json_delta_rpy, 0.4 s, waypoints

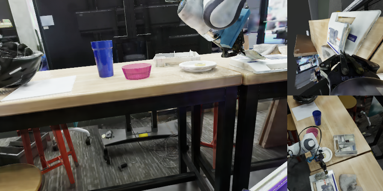R 395 -189 57, -19 -79 -58, 10 57 -82, 3. Camera -78 578 173, 82 -48 -32, -53 -85 -8

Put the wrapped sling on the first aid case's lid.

{"arm": {"position": {"x": 14.0, "y": -1.6, "z": 0.8}, "rotation": {"roll": -0.4, "pitch": -1.8, "yaw": 0.5}, "grip": 0.00}}
